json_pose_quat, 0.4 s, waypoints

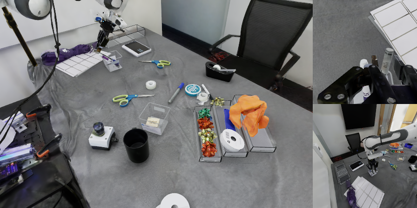R 563 317 130, -57 12 -81, 21 98 0, 30. Camera 265 -721 617, 40 62 -68, 82 -58 -5
{"arm": {"position": [0.563, 0.317, 0.130], "rotation": [0.304, -0.099, -0.947, -0.030], "gripper": 0.030}}

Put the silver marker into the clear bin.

{"arm": {"position": [0.594, 0.197, 0.148], "rotation": [0.215, -0.040, -0.976, -0.007], "gripper": 0.037}}
